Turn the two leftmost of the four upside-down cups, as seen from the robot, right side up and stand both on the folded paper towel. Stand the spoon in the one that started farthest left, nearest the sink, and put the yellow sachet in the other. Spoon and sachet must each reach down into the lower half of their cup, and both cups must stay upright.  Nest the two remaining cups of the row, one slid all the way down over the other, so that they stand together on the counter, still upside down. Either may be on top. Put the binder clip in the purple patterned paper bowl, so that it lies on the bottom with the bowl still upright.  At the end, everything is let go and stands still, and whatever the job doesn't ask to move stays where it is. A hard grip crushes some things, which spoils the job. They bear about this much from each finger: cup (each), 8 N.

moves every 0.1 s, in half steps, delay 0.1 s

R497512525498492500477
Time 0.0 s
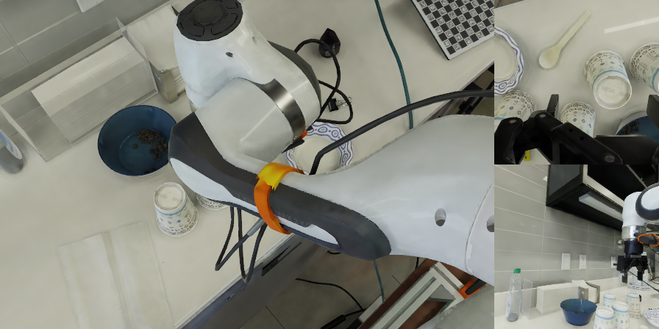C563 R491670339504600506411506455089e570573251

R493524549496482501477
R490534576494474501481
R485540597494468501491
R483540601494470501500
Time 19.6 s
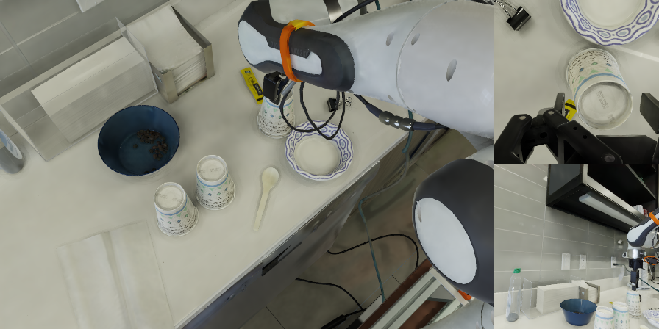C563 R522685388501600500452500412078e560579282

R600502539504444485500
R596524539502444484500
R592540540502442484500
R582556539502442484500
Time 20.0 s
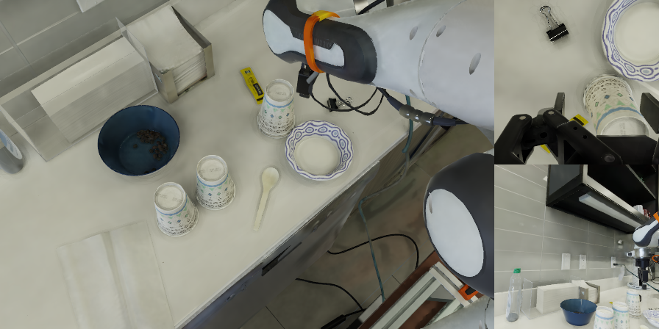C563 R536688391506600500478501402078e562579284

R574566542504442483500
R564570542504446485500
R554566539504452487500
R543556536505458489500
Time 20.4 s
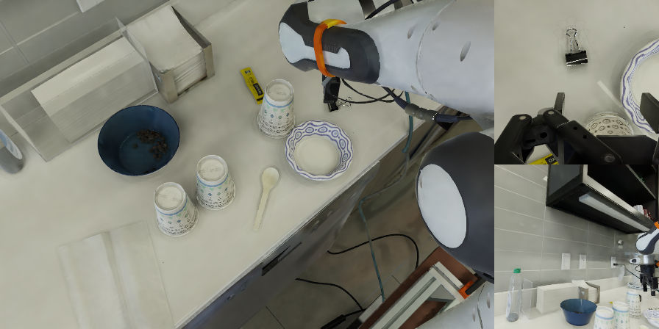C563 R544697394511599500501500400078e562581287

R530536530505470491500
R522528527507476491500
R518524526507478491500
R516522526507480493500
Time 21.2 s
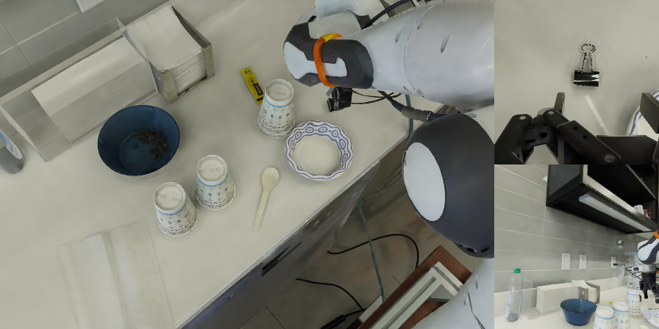C563 R548706396515599501522497402078e561583293

R515520522505484493500
R513514522507488495500
R511508523507492495500
R509502521508494497500
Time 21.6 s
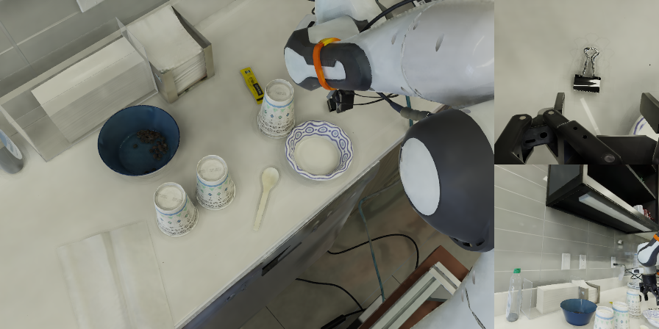C563 R549708396516599501526496403078e560584294

R507500521508496497500
R507498521508496497500
R507498521508496497500
R506500517508496497500
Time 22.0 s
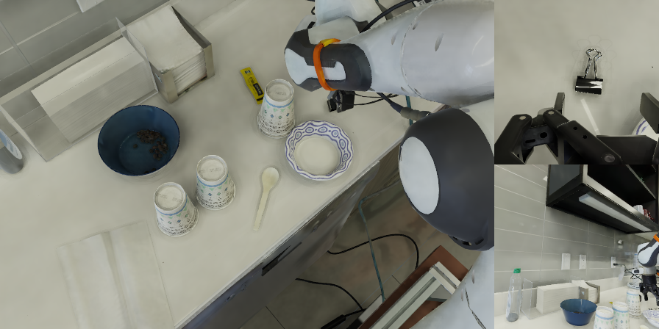C563 R549708398516599503527498404078e560584294

R506502511
R503502506
hold
hold
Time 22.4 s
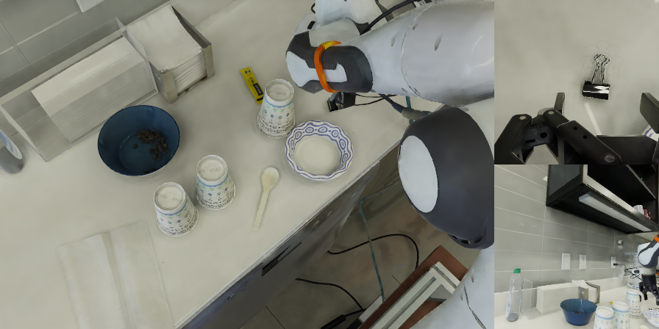C563 R550708399517598505529500404078e560584295

hold
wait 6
R500512498500516500470
R500528500500530500470
R500538502500528500473
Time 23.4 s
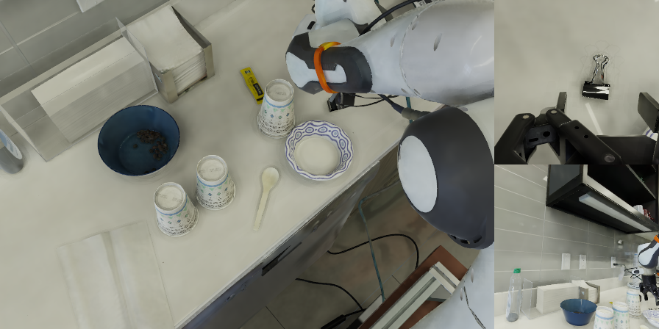C563 R550709399517598504522500402059e560585296

R499544504498520500484
R499542506498512500494
R497532506498508500500
R497524508500506502500
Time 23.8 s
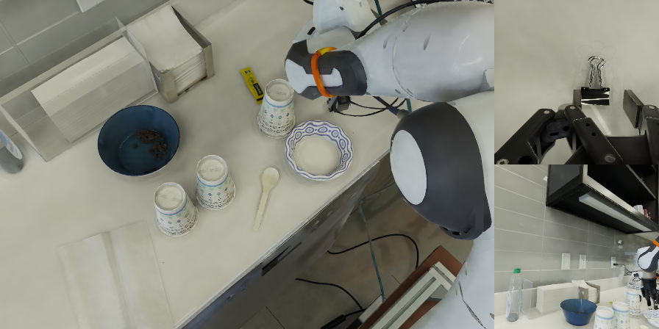C563 R551715398518598502516499401048e559586298

R495520509
R495518509
R495520507
R495520507
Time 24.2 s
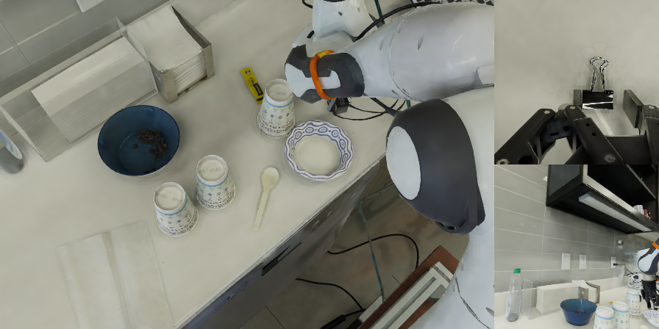C563 R551717398518598503515500401048e559587299

R497516505
R497512505
R497508505
R497504505
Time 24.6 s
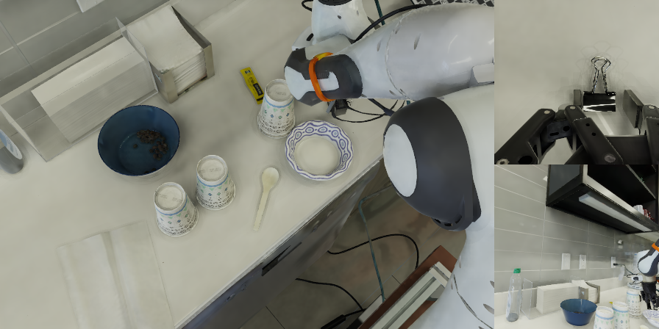C563 R551718398518598503515500401048e559588300

R497504505
R497504505
R497504505
R497504505
R497502505
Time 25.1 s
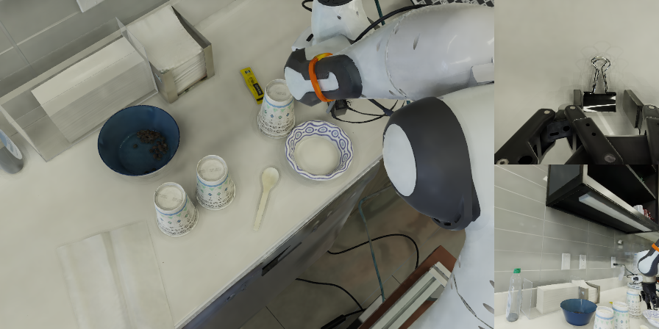C563 R550719398518598502514500401048e559588300

R497500505
R497500505
R499498504
hold
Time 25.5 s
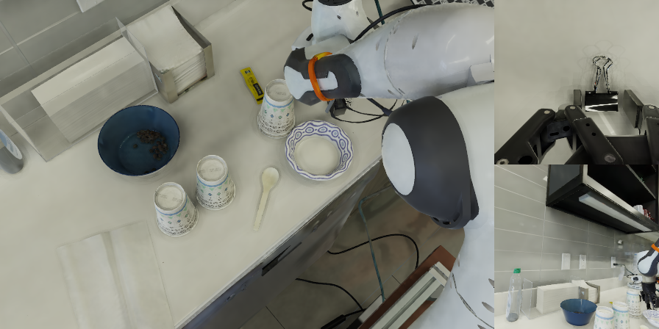C563 R550719399517598503514500401048e558588300

hold
hold
hold
hold
R502500498498498498460
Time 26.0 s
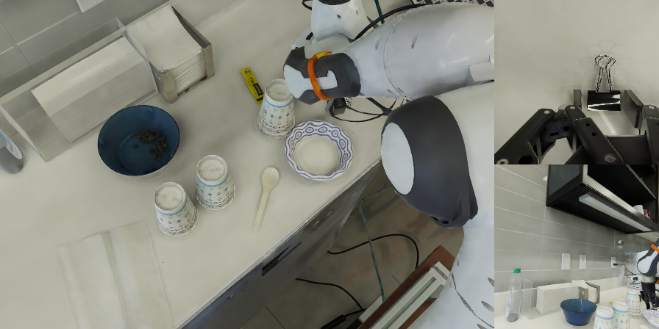C563 R550719399517599503514500401048e558588301

R502500498498498498460
R502500498498498498460
R502502498498498498466
R501502496498498498469
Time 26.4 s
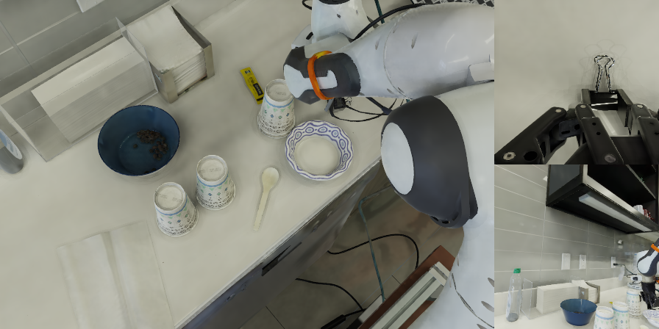C563 R550719399517599503514500401031e558588301

R501500496498498498469
R501474496498498500469
R499448496500496500490
R488422469500482500490
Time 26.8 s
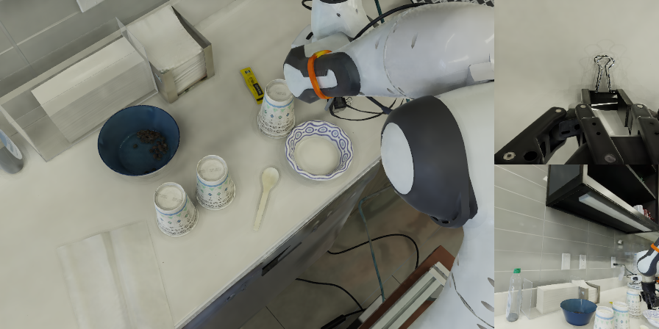C563 R550717399518598502515499401031e559587298

R476404439502470502490
R466410412502464502490
R465424390502462500490
R470442381502464500490
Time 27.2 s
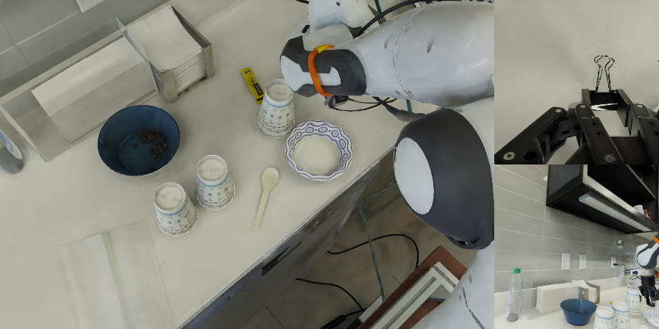C563 R545707394516599504529499404031e560583292

R473462378504464499490
R478474380504464499490
R478482386506464499490
R475500392508464499490
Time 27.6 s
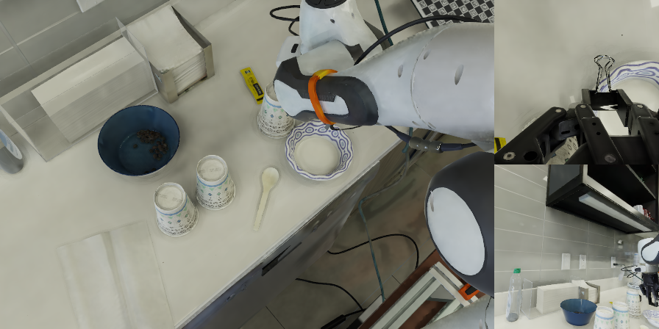C563 R540703377516599504547496412031e563577278

R476512400508464501490
R478520412508466501490
R488532439508476503490
R497536462508484503490
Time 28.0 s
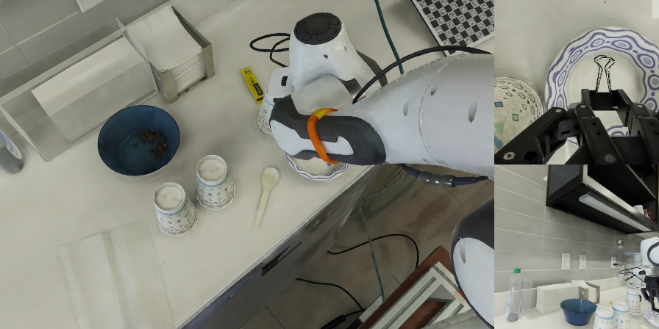C563 R536708365515599506559496419031e564575273

R502538482508490503490
R503530492508492501490
R502528498508494501490
R502526502508496501490
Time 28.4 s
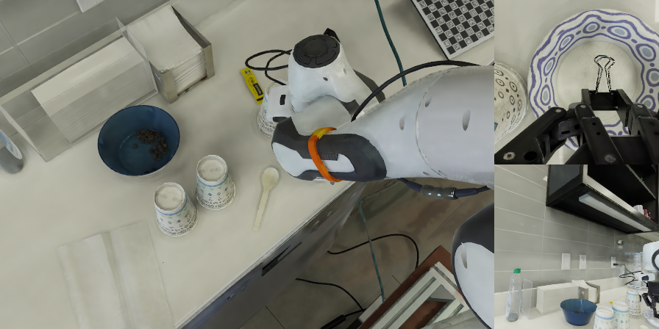C563 R536712363515599507561496421031e563576273

R502524502508498503490
R502522502508500503490
R504516501508500503490
R504516501508500501490
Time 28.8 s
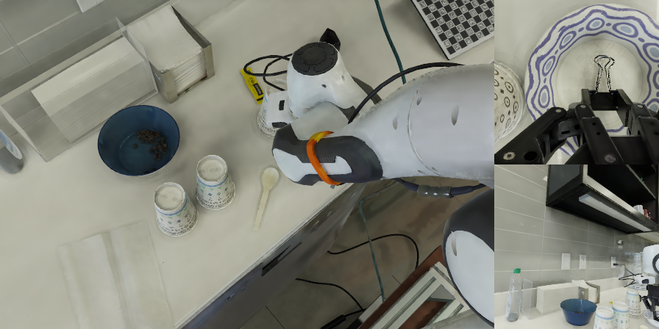C563 R536715363515599507562497422031e563576275

R504516501508502501490
R502514502508502501490
R502510502506502503490
R502506502508502503490
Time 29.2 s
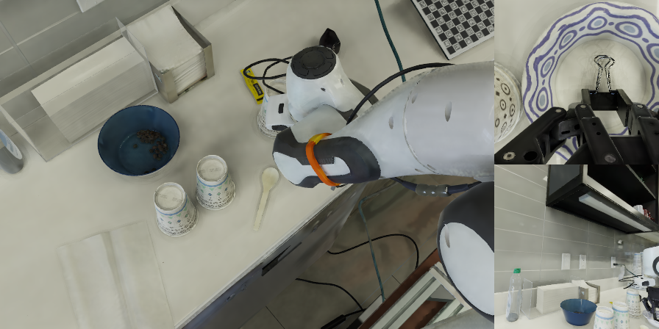C563 R536717363515599507563496422031e562577276

R502502502508502503490
R502500502508502503490
R504500501508502503490
R504500499506504501490
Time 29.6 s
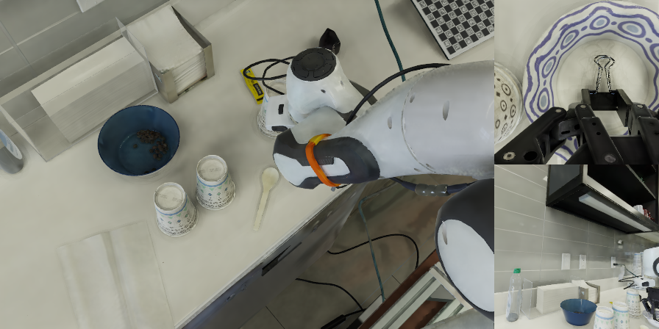C563 R536718364514599509563498422031e562577277

R506498497
R501496496
R500494498
R500494498
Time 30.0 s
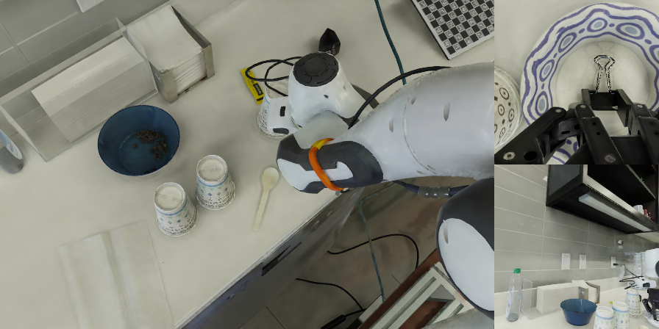C563 R536718364514598510561499421031e562577277

R500494498
R500496498
hold
hold
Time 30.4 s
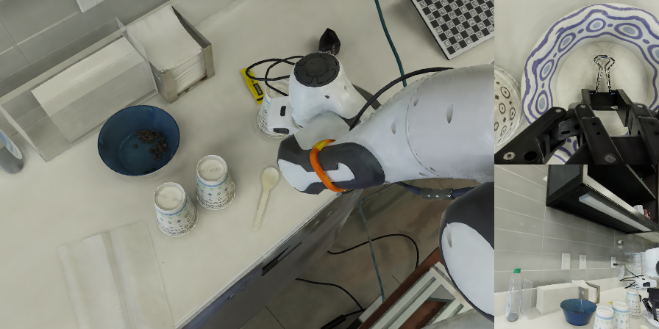C563 R536717364514598511561500421031e563576276

hold
hold
R500502500500500500531
R500502500500500500531
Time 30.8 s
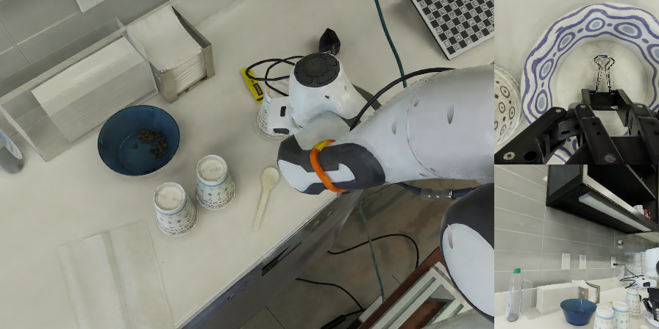C563 R536717364514598511561500421031e563576276

R500502500500500500531
R500500500500500500523
R500470500500500500513
R500440500
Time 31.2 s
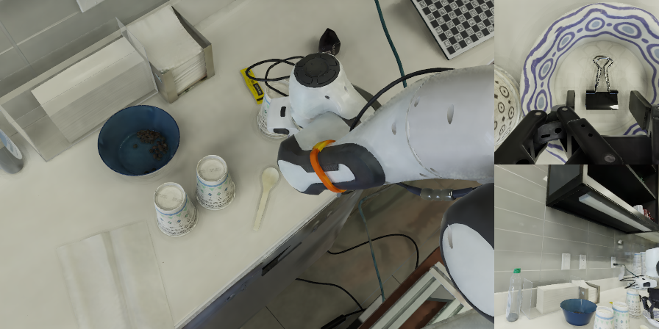C563 R536716364514598511561500421063e563576273

R490404497503498492500
R479378493506494483500
R445376481512492470500
R415388471519490461500
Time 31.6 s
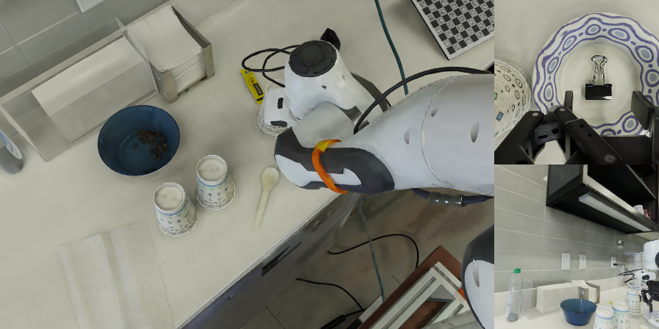C563 R535704363520597515563499422063e564574267

R400416465521490461500
R398440465519490465500
R405456471518492467500
R438472486511494478500
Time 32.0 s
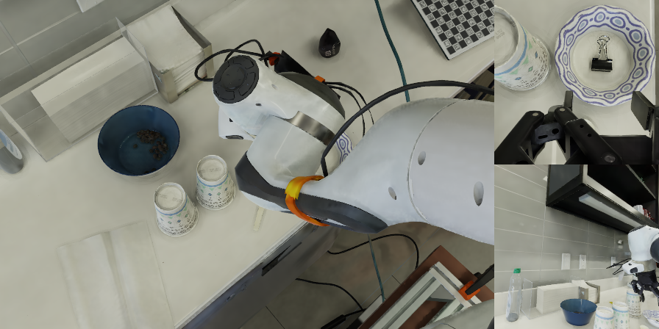C563 R519692357537588529568496427063e563574260

R436476487511494480500
R429476485511494478500
R416474479513492476500
R423480482509494481500
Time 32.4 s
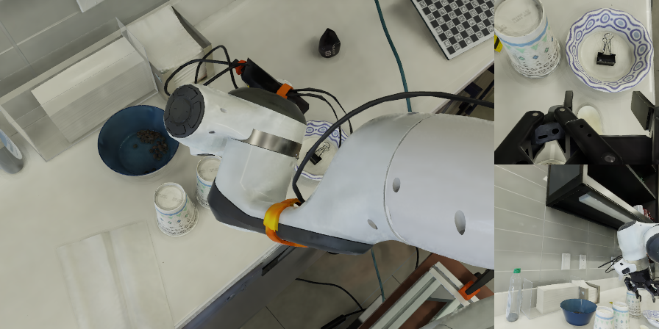C563 R512688354544582537570495429063e561574260

R418482479511492480500
R418480477513490480500
R411478472517488479500
R424484476512492484500
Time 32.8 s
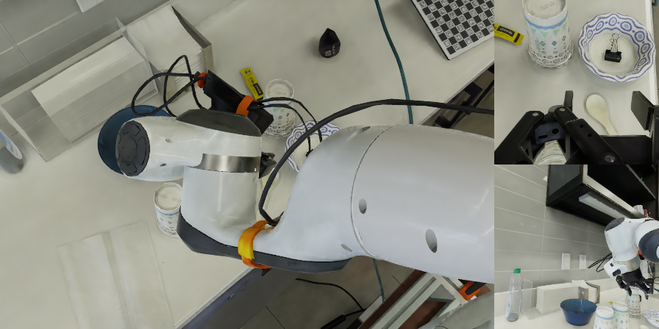C563 R502684350548574547574495433063e557575261

R421482470514490484500
R421480468516490482500
R412476463520488481500
R427486468514490486500
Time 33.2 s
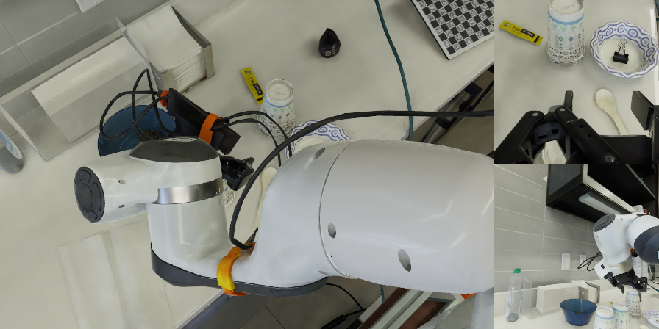C563 R492679345550565558578496437063e553575263

R426488462514490486500
R426486460516488486500
R421482454520486483500
R415490441522484483500
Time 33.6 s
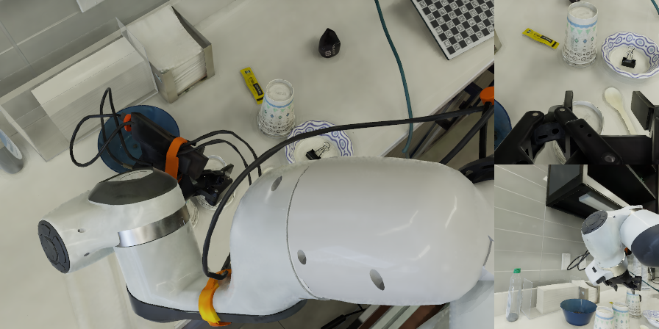C563 R483676340548555568582497443063e548577264

R414498433524482485500
R421504436522484485500
R425524440524482487500
R430536447524484487500
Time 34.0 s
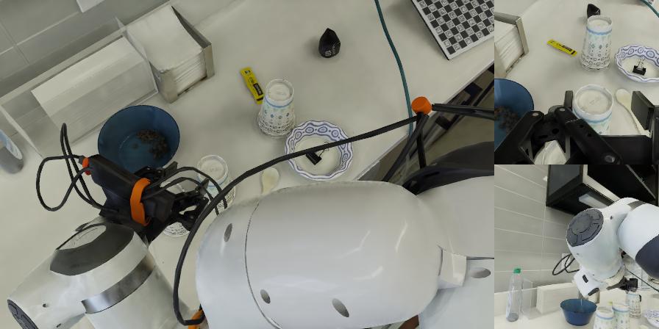C563 R471674329542540581589500454063e541580266

R439546452522484487500
R453542464515490490500
R460542473511494492500
R465536481511496492500
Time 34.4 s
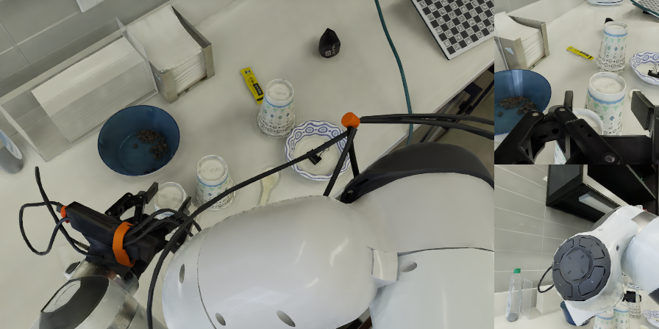C563 R465679325537531588592501461063e534583267

R470532484509496493500
R474532483509498493500
R476530483507498493500
R478528485507500493500
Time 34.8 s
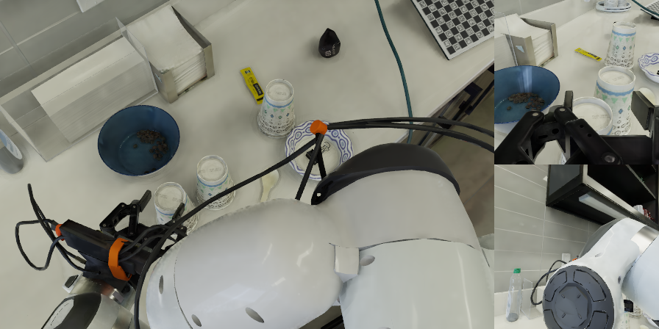C563 R462682323533526591594502465063e529586269

R480526485505500493500
R480526487505500493500
R482524488505500493500
R486520490505502493500
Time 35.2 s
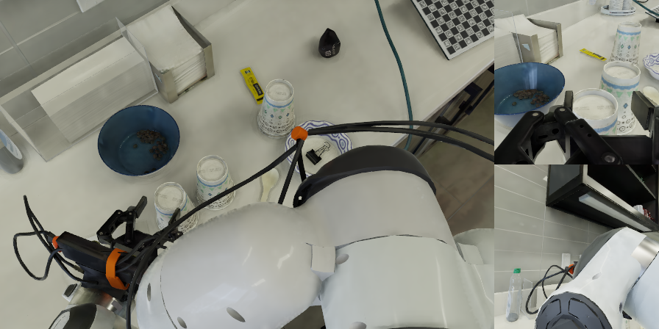C563 R460684322531523592595502467063e526588270

R491516493503502494500
R491512495501504496500
R493510495501504496500
R493508495501504496500
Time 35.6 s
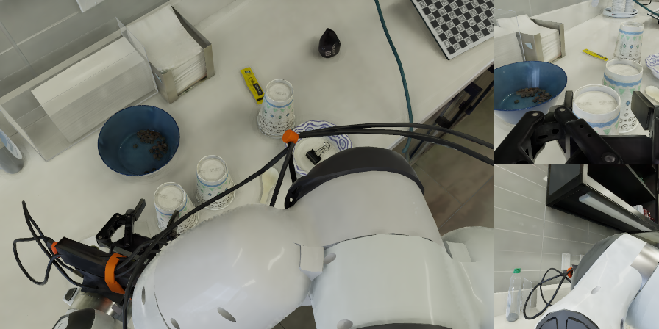C563 R460685321531523592595502468063e525589270

R495510495501504494500
R495510495499504496500
R497510496
R500506498
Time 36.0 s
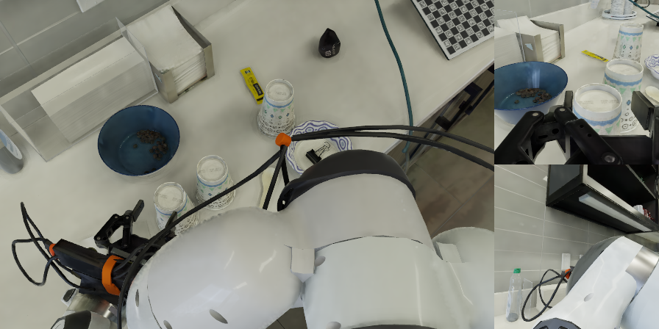C563 R459686321532521592594501467063e523590270

hold
R504498497
R506498497
R506498497
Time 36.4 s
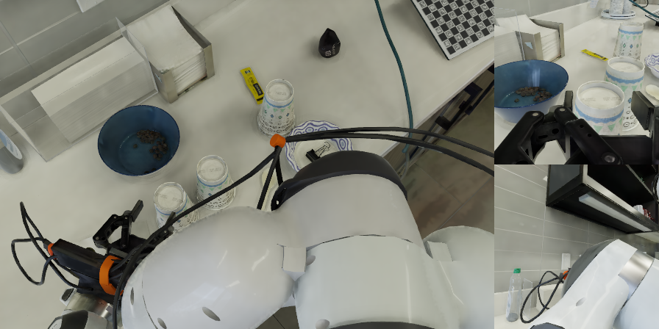C563 R458687321533521592594501466063e522591271

R506498497
R504496497
R502496498
R502494500
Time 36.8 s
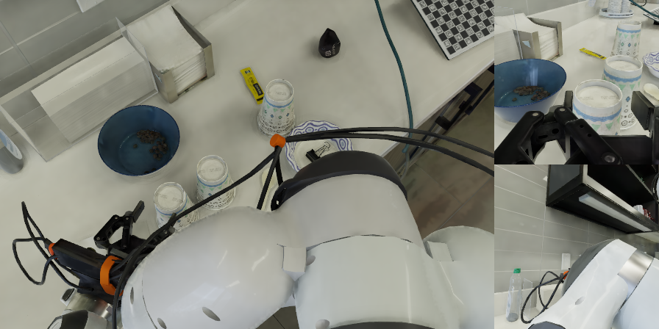C563 R459687321534522592594500466063e522590270

R500494500
R500494500
hold
hold
hold
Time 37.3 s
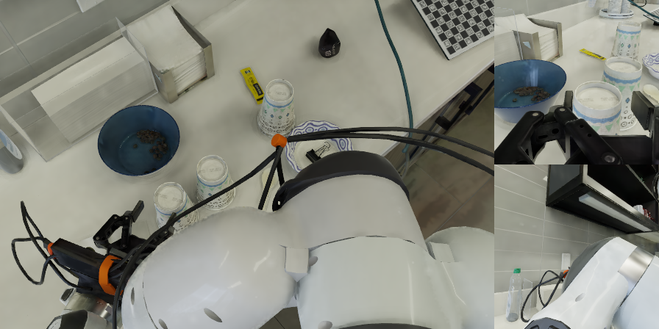C563 R459686321533522592594500466063e523590270

hold
hold
hold
R503514506500498500510
R506524513500498500510
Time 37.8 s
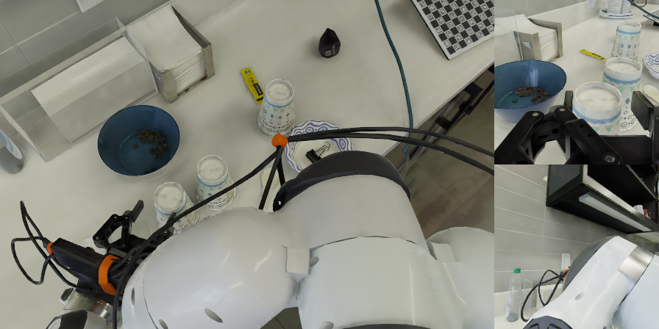C563 R459686321533522592594500466069e523590270

R509530523500500500507
R509534533
R508536543
R504534548
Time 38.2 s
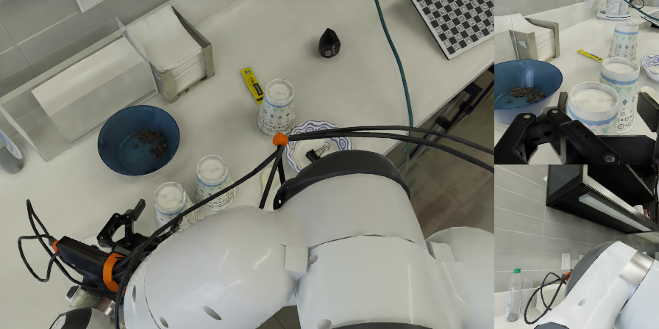C563 R461688324535521591593498464073e523590271

R505532552
R503528554501494504500
R503526552501494504500
R503524548501494504500
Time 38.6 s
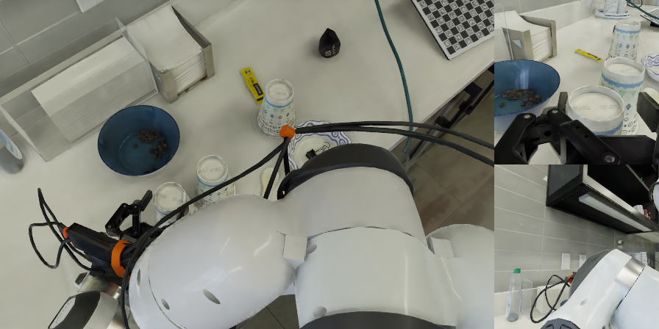C563 R463690329536521591593498464073e523591273

R501528538501494504500
R498534531501494504500
R495552521501494504500
R492566515501494506500
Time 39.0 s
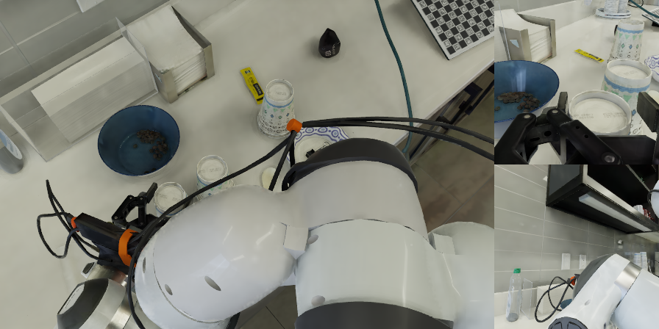C563 R465693332536521591593497464073e522592275

R490564514501494506500
R490564514503494506500
R487560512503496506500
R485554512503496508500
